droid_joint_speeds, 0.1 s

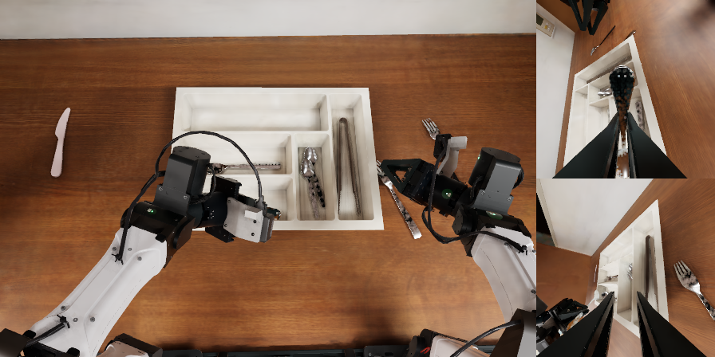R joints -15 78 36 -4 -51 25, 342 -206 142, 63 63 -45, 2 -60 -80, 29. L joints -21 76 44 -19 35 80, 275 41 136, 26 -72 -64, -84 16 -51, 10. Camera 30 35 886, 37 -2 -93, -2 -100 1

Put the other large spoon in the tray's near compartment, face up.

[-0.29, 0.67, 1.06, -1.30, 0.91, -1.57, 0.68, -0.31, 0.85, 1.24, -1.54, -0.90, -0.48, 1.00]
